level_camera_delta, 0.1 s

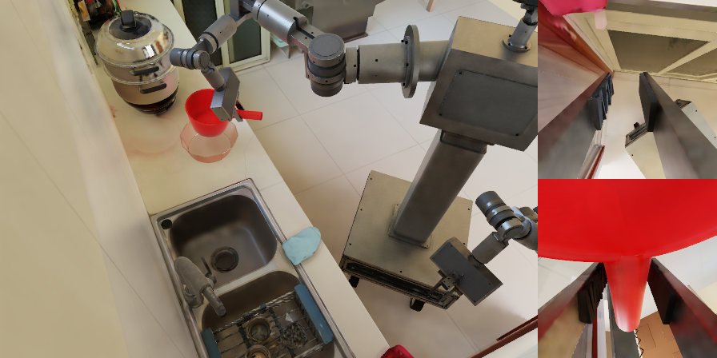R -106 1038 1066, 34 93 17, 15 -23 96, 35. L 487 1128 414, -36 91 -22, -54 -1 84, 24. Base. Camera 1228, 0 80 59, 100 0 0

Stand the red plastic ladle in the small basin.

R508490480500493495465 L500500500500500500499 B500500499
